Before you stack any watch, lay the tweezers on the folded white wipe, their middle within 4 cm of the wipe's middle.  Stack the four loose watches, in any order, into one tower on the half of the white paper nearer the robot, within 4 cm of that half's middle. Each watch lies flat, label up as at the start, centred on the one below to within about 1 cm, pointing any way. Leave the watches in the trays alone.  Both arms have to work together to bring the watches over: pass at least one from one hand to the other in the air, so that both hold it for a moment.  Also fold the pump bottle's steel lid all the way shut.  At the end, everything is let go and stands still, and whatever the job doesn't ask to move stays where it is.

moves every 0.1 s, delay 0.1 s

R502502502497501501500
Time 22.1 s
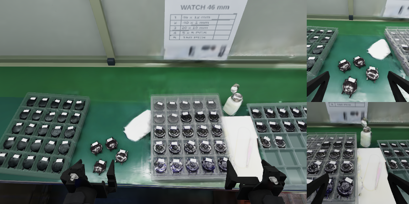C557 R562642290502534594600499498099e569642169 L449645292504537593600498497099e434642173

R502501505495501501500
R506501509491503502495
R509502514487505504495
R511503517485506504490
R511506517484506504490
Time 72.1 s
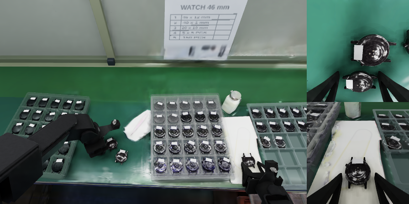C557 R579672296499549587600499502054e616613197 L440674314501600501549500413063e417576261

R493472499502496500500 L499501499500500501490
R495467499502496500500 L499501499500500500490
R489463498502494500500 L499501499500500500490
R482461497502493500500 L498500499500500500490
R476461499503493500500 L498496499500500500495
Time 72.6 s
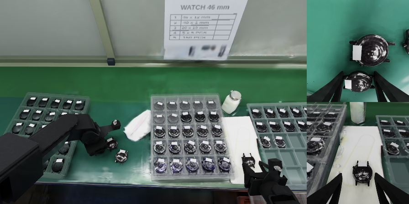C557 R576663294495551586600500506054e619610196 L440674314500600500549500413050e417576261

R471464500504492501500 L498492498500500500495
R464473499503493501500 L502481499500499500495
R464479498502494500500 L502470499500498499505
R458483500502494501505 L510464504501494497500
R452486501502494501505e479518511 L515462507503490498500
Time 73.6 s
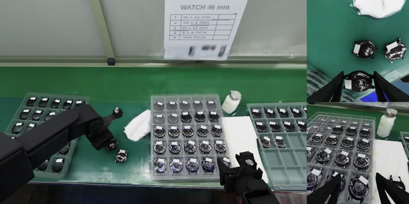C557 R550651295486550585599499517058e611615204 L447660314496600501568503427050e411571259

R465492500502497500500 L526489496499485497500
R472491501502498501500 L524488499500491497500
R465492500501496502506 L531486500501493496500
R467494501501497500506 L532485500501487497500
R475492502502497500500 L528486499501491496500
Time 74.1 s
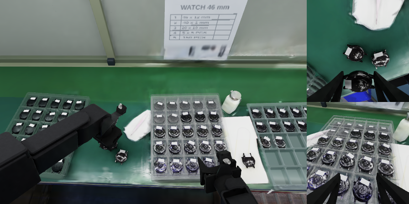C557 R535649296482550585598500521062e603619209 L454657313496600501583504445050e412572259

R469494502501497500500 L531487498500492496500
R469497502500498499500e476510509 L530487498500486497500
R474496503e480509507 L527488499500491497500
R470495502501498501500 L531488498500492496500
R473497503501498499500 L529488499500486497500
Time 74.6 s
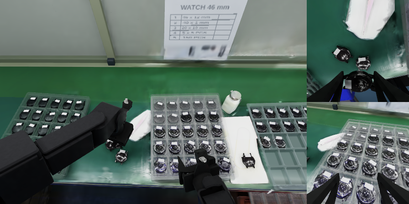C557 R520647297478549584597501525064e592624215 L464654313496600501593504464050e417573261

R478498503 L526489499500491497500
R470495501501497500505 L531490498500492497500
R470497502501498499505 L530490499500485497500e519498508
R468496504501498499505 L536489499500483496500e524499509
R469495502 L536486501501484498500
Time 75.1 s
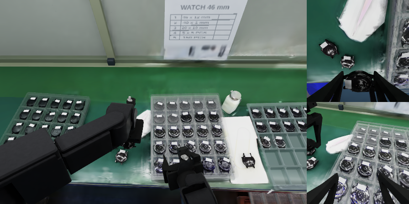C557 R508647298476549584596500528068e584625219 L474652311497600500599503490050e424575264

R481497502 L533486502501484498500
R487499502501499499500 L529486504501486497500
R491498502 L520489504500489497500
R496498502 L515490504500490498500
R498497502 L513492504500490498500
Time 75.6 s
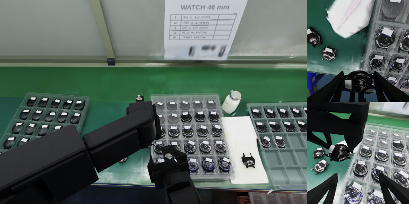C557 R500646298474549583596500529070e577626223 L486648311497600501599503514050e435576266

R500498501 L514493503500493497500
R500498501 L514493502500494497500
R500497502 L510495501500494498500
R500498502 L508496500499496498500
Re499502497 L509496500499496498500
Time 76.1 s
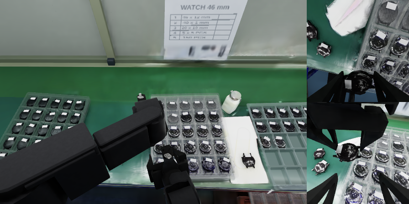C557 R499646299474549583596500529070e576626223 L490646311497600502597502525050e440576267

L509496501500495498500
L510496501500495497500
R501502499 L507497500499497497500
R501502499 L504497500
L502497501
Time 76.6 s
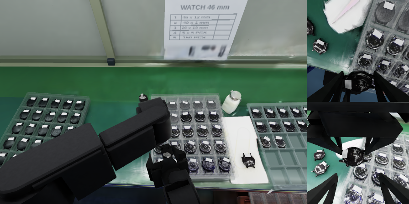C557 R499645299474548584595499530070e576626223 L493646311497600502595502530050e443577267

L502497501
L502497501
L502497501
L501497501
L501498501
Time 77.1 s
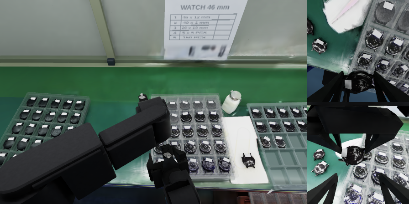C557 R499645299475548584596499530070e576626223 L493646311498600501595501531050e442577267

L500498501
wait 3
R495499506
R492498512
R491496514
R496494512
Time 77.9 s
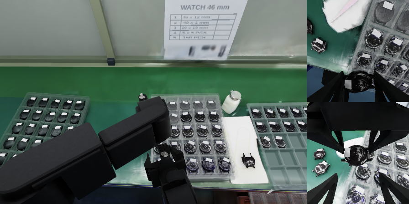C557 R497647300474549583595499530070e574627223 L493645311499600501595501531050e442577267

R498495511
R497497509
R495496510
R495494511
R496495510
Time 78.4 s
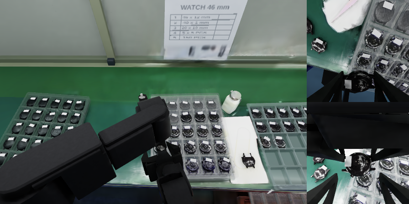C557 R495646304475550583595499530070e571626226 L493645311499600501595501531050e442577267

R497495510
R498495508
R499495506
R500496504
R500496503500499501495
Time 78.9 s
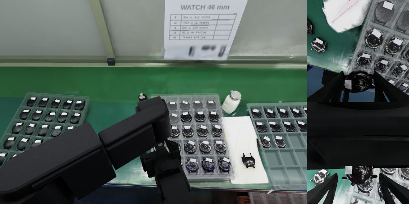C557 R494646306475550583596499529070e570625228 L493645311499600501595501531050e442577267

R500496503500499501495
R501496503501500500495
R501497502
hold
hold
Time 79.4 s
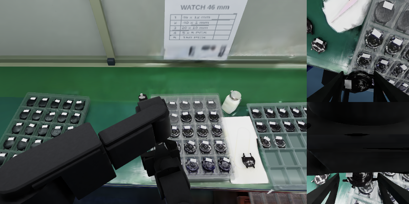C557 R494645307474549583595500530064e570624228 L493645311499600501595501531050e442577267

R500499499500500500495
R499500499500500500495
R499499499500500500490
R499500499500500500490
R499500500500500500490
R499500499500499500490
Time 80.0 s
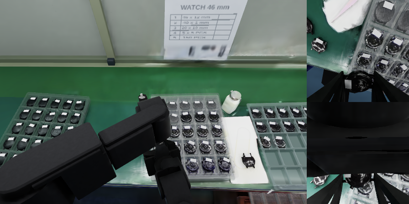C557 R494645307475549583596500529051e570624228 L493645311499600501595501531050e442577267

R500500500500499500495
R500500500500500500495
R498500499500500500495
R500500500500500500505
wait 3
L500500500500501500518
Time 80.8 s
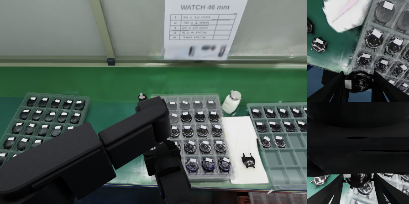C557 R494645307474549583596500530050e570624228 L493645311499600501595501531050e442577267

L500500500500501500518
L499500500500500501512
hold
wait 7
R501501496 L499497502
R503501492 L499494503
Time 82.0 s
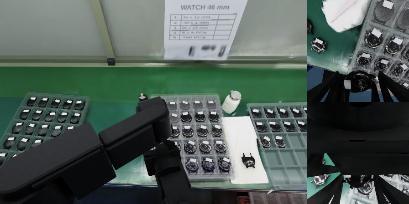C557 R494645307474549583595500530050e571624228 L493646311499600500595501530067e442577267

R509502485 L495492506
R517503480500500500500 L491490508501499500500
R530508483500502500500 L487493508
R534506488500503500500 L481497508500497500500
R532503492 L481499506
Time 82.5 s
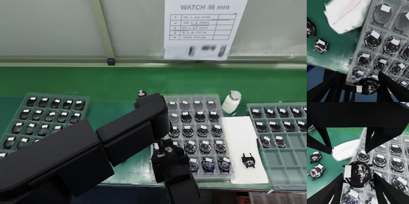C557 R502646302476549584596499528050e577625223 L492643312499600500595500530067e441575267

R533499496500503501500 L479503506500497500500
R536500497500504501500 L476506505500497500500
R539502497500504501500 L472510504500496500500
R525502497e516502484 L479508503500496500500
R525501497500502501500e515502483 L482511500499497499500
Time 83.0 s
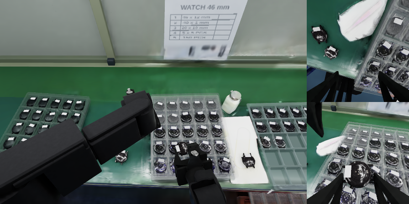C557 R519647301481549585597499522050e588624217 L483644315498600502595501533067e436575266

R529500497500503501500 L481513500499497498500
R538502496500504501500 L473515501499495499500
R529502498500503500500 L477512500499495499500
R525502497500503500500 L480512500499496499505
R527500497500503501500 L481513500499497499505
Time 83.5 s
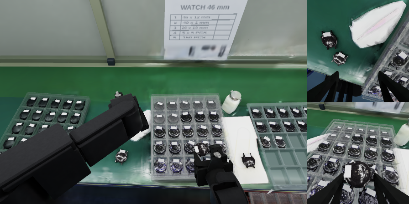C557 R533648300486549586598498518050e597623210 L474649316498600502593501536067e430578265

R537502496500504501500 L473516500499496499500
R530502497 L477512500499496499500
R526501497500502500500 L477512500498495499500
R527500497500502501500 L479513501499496499500
R539502496500504500500 L473516500499495499500
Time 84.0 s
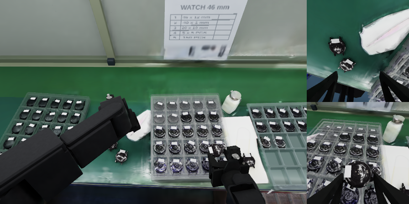C557 R545649299488548587599499514050e604621205 L467653318499600501593501538071e426580263

R530502497499503500500e513497484 L477513498499495500500
R526502497499503500500e510498485 L479513499499495500500
R529502498500504501500 L485514500499497499500
R537504497500504500500 L481518499499496499500
R530503497500503499500 L484514498499496499500
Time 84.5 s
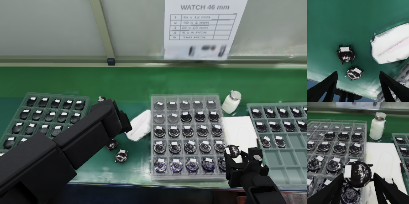C557 R559649298492548587600500509050e610618198 L459658319498600502591501541071e423582261

R529508498499503499500 L484513498499496499500
R531513498499503500500 L486513500499496499500
R536517497498504499500 L486515498499496499500
R534526497498505498500 L488515497499497500500
R523529499499503499500 L493513497
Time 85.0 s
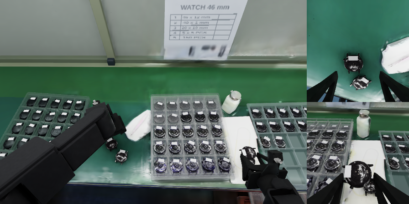C557 R572652297495547588600500505050e615615193 L454663319498600501590501543071e422584260

R517533497497502499500 L493510499
R512524496497502500500 L496508498
R506519497e494507495 L498506498
R503518498 L500504498
R504520497 L499504498
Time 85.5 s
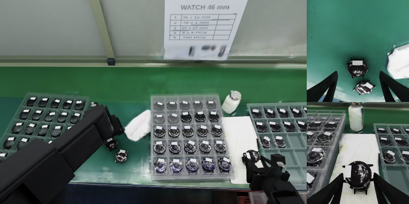C557 R577660297496548588600500504050e615615191 L451666319497600501590502544071e422586259

R505518497 L499504498
R504516497 L500504498
R502515497 L499503498
R501511497
R501511496
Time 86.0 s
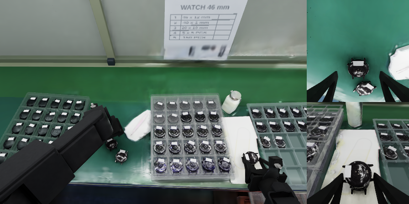C557 R579665297497548588600500503050e613617191 L451666319498600501589501545071e422586259

R500513496
R500514496
R500511496
R500508496
R500507496
